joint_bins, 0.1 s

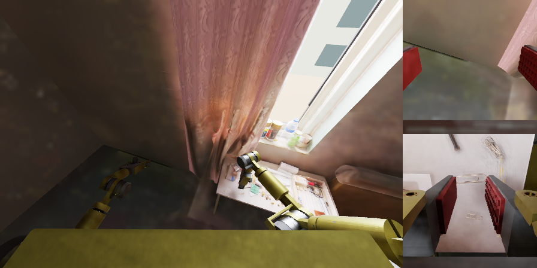R joints -73 105 -111 64 -7 -85 -47, 460 -281 68, 0 1 -100, -95 30 0, 27. L joints -80 -91 106 -101 19 44 -22, 575 408 188, 76 -2 -65, 0 -100 2, 83. Torso joints 402. Base. Camera 58 0 973, 71 0 -70, 0 -100 1

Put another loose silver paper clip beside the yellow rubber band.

133 129 120 115 132 136 135 74 128 128 128 128 128 128 128 255 128 128 128 128
